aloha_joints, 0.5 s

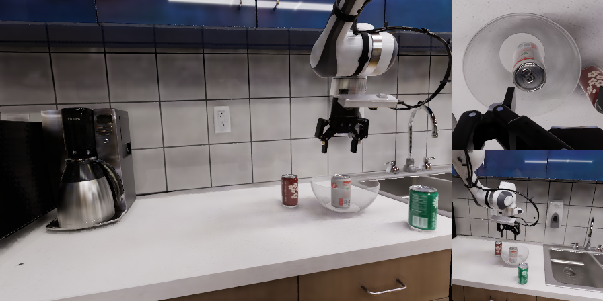R joints -9 16 -3 -115 6 141 -11, 632 -120 188, 17 1 -98, 12 99 3, 87. Camera 9 337 287, 98 -17 -11, -18 -98 -5
[-0.150, 0.287, -0.053, -2.006, 0.101, 2.465, -0.191, 1.00]

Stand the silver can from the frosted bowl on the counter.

[-0.172, 0.419, -0.054, -1.911, 0.088, 2.510, -0.222, 1.00]
